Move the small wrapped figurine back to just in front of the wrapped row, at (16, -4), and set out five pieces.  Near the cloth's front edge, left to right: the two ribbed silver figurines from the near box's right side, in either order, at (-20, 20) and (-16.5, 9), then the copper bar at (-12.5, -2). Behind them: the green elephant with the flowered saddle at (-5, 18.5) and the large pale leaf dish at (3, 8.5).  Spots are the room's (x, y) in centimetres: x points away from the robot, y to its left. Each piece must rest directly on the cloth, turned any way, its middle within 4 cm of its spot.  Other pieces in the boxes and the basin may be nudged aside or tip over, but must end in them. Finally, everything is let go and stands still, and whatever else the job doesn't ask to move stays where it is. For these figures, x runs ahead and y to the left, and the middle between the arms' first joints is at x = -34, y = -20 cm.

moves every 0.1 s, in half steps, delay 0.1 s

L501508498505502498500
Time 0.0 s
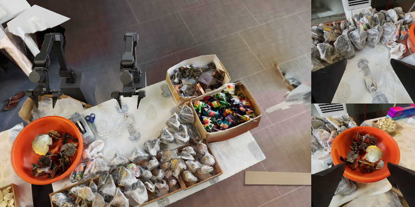C563 R351821407498563423400497500085 L467825409503567426400500496087

L498532495517508489500
L494562493534518478500
L493592497552530470500
L495608502564540466500
L493618512572548467500
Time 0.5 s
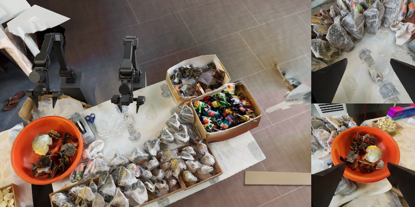C563 R351821407498563423400497500085 L466839408504584446402513513086

L491618524576556469500
L491608535578560474500
L493594540576560479500
L497578542571556486500
L499560538563548492500
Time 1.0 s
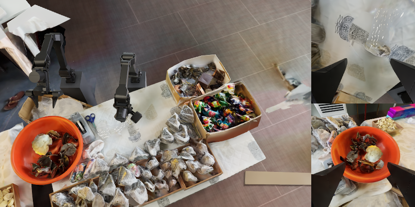C563 R351821407498563423400497500085 L465866416513599506425506566086

L500540530548536497500
L499522519528522500500
L500508506511510500500
hold
hold
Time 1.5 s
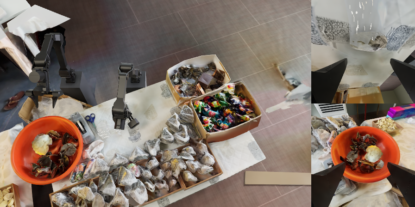C563 R351821407498563423400497500085 L465874421519594530441486580086

hold
hold
L496510499
L491522496
L489530496
L493520495
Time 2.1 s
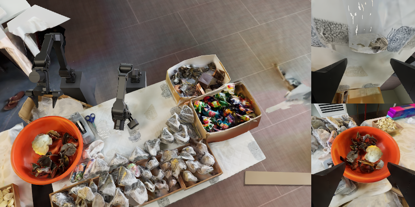C563 R351821407498563423400497500085 L464876421519593530442486580086

L493518497
L490522498
L491526496502498501500
L493520497
L494512498
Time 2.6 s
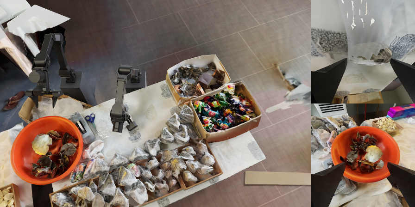C563 R351821407498563423400497500085 L462882420519593531442486580086

L496510499
L498508499500500500460
L498504499500500500460
L500502500500500500460
L500502500500500500460
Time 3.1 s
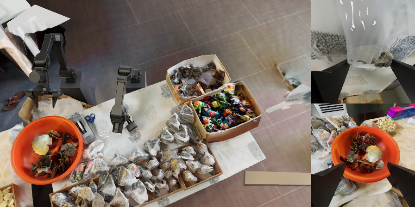C563 R351821407498563423400497500085 L461883420519593531441485580074

L500500500500500500460
L500500500500500500460
L500488500
L500478500
L499470497
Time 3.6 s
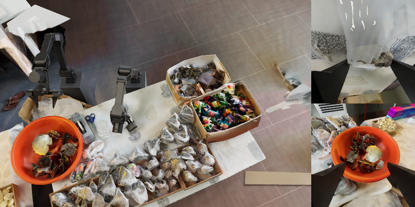C563 R351821407498563423400497500085 L461882420519593531441486580074

L500476500
L500476500
L500472500498500499490
L499466497496500500490
L500476500
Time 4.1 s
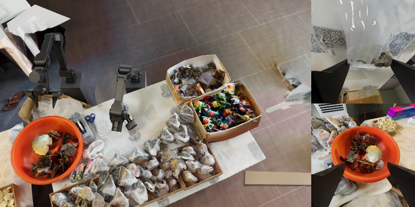C563 R351821407498563423400497500085 L461876420519593531441486580074

L500490500
hold
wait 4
L499498497497502501490
L499498491497508501490
L500500483499518504490
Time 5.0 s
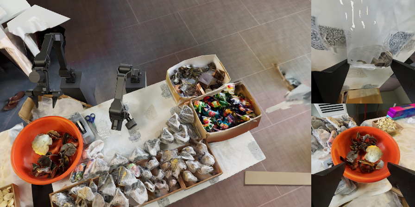C563 R351821407498563423400497500085 L461874419519594529442487580074

L499502474497528507490
L500504466497536507490
L498504459495542509490
L498502454495548509490
L497502452495552509490
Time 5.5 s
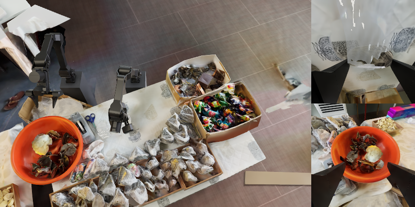C563 R351821407498563423400497500085 L461874412520596521467486594074

L498502448495554507490
L496502447496558505490
L499500446494558504490
L498500448495556502490
L497498450496552500490
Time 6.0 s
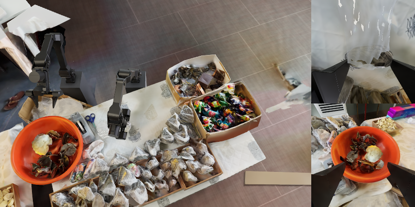C563 R351821407498563423400497500085 L461875399521597508515489598074

L496498454496550499490
L498498459496546499490
L499498463496540499490
L499500470496534499490
L498500478498524499490
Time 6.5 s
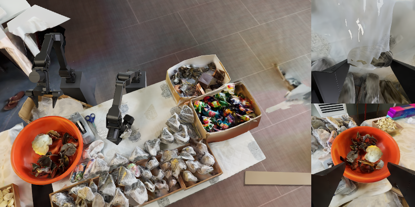C563 R351821407498563423400497500085 L460875389522598497552491585074

L500500487501514498490
L500500494
hold
hold
hold
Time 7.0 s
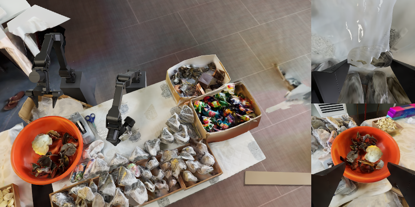C563 R351821407498563423400497500085 L460875386522597495559491580074

hold
L498502489496506499490
L496504460492524493490
L493508433489542485490
L490508417489552479490
L488506425489548479490
L492502448493532485490
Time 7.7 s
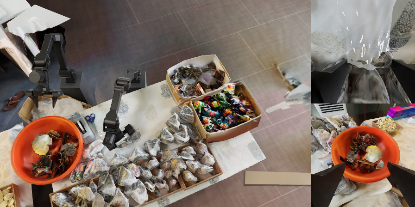C563 R351821407498563423400497500085 L458877373528594481579489561074

L497500480498512493490
L500502496
hold
hold
hold
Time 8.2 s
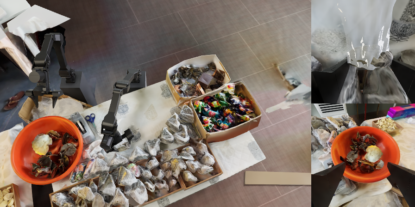C563 R351821407498563423400497500085 L457877368531592477584486553074

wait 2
L500510500
L500522500502502501490
L499530502504502500490
L500522500
L497514501
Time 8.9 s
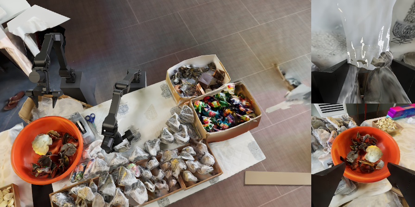C563 R351821407498563423400497500085 L458881368531593478584485553074

L500510500
L500506500502500501514
L499504502502500501513
L499502502502500501513
hold
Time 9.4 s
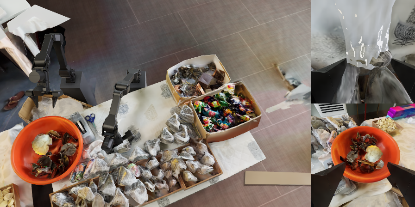C563 R351821407498563423400497500085 L458883368531593478584485553087

hold
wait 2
L500488500498500499500
L498478499496500500500
L497468497493500502500
L499478497
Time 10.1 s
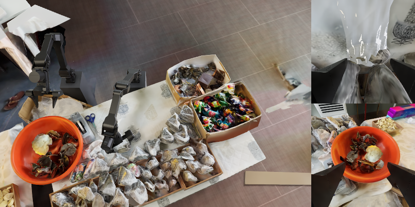C563 R351821407498563423400497500085 L458880368530593477584486553086

L499480497494500500500
L496474499494500500500
L497466497494500500500
L497476497
L498484499496500500460
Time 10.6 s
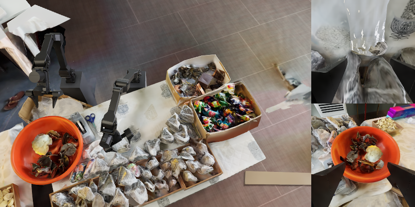C563 R351821407498563423400497500085 L457874368530591473584488553086

L500486500496500500460
L500490500498500499464
L500494500500500500486
L501496498500500500506
hold
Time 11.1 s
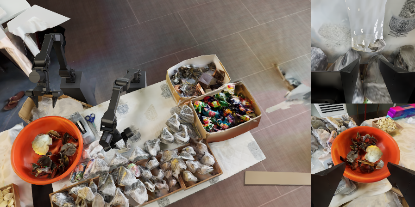C563 R351821407498563423400497500085 L457872367530591471584489553037

hold
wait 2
L505494504500498500500
L518474515497492503500
L533446532494484504500
L548420550492478505500
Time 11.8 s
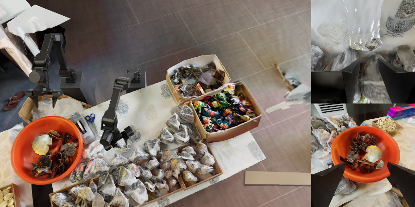C563 R351821407498563423400497500085 L459869369530591471582490556034

L559402569489474507500
L564396590489468507500
L568396609488464508500
L567400623486462508500
L563412635486462508500
